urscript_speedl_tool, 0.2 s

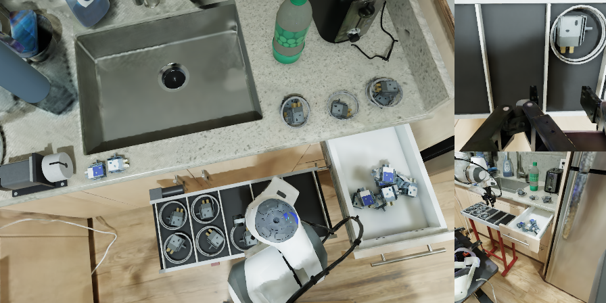R 32 878 54, -4 100 8, -98 -3 -18, 52. Camera 850, -6 97 26, 100 6 0

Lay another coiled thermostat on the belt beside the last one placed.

speedl(in_tool([-0.180, -0.137, -0.158, -0.11, -0.29, 0.04]), a=5)
rq_move(107)
